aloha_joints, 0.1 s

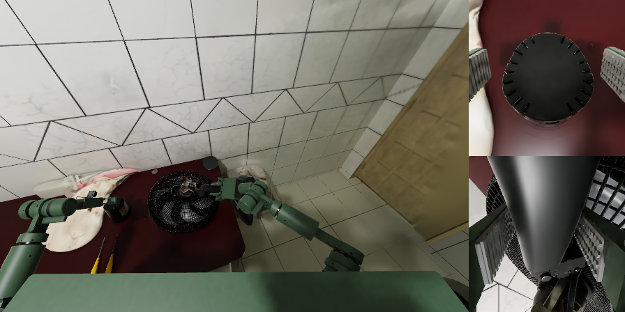R joints 134 -114 39 43 24 -39 -45, 618 113 138, 45 62 -64, -86 10 -51, 46. L joints -87 -72 79 -109 -18 72 -2, 560 637 123, 58 7 -81, 12 -99 0, 84. Torso joints 270. Base. Camera 110 0 846, 74 0 -68, -1 -100 0
[-1.511, -1.259, 1.373, -1.901, -0.313, 1.256, -0.041, 0.98, 2.343, -1.995, 0.676, 0.750, 0.411, -0.677, -0.780, 0.55, 0.270, 0.000, 0.000, 0.000]

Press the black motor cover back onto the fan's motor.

[-1.505, -1.264, 1.374, -1.887, -0.310, 1.238, -0.035, 1.00, 2.343, -1.995, 0.676, 0.750, 0.411, -0.677, -0.780, 0.02, 0.270, 0.000, 0.000, 0.000]
